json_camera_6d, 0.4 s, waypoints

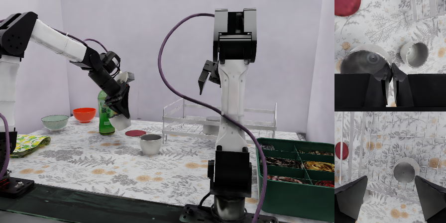R 171 -62 1058, -10 53 84, 92 37 -12, 86. L -148 12 1047, 57 66 49, 79 -25 -57, 4. Camera 374, 0 -97 -23
{"right": {"position": [0.171, -0.062, 1.058], "rotation": [0.371, -0.766, 0.525, 0.923, 0.366, -0.118], "gripper": 0.086}, "left": {"position": [-0.148, 0.012, 1.047], "rotation": [0.249, -0.706, 0.663, 0.785, -0.254, -0.565], "gripper": 0.004}}

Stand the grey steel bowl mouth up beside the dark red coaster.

{"right": {"position": [0.179, -0.020, 1.061], "rotation": [0.289, -0.699, 0.654, 0.955, 0.166, -0.246], "gripper": 0.086}, "left": {"position": [-0.161, 0.031, 1.055], "rotation": [0.452, -0.647, 0.614, 0.815, 0.021, -0.578], "gripper": 0.000}}
